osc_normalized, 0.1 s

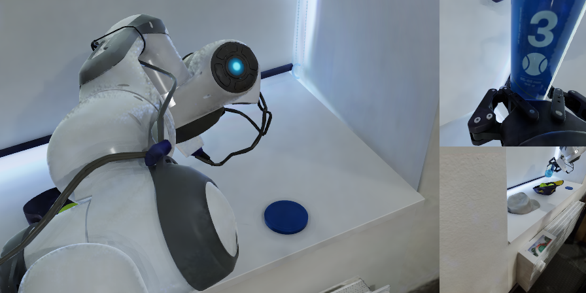R 896 -268 174, 77 3 -63, 54 49 69, 73. Camera -123 -2 919, 73 -24 -64, -32 -95 0

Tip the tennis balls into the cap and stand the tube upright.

[-0.002, 0.005, -0.006, 0.004, 0.002, 0.000, 0.25]
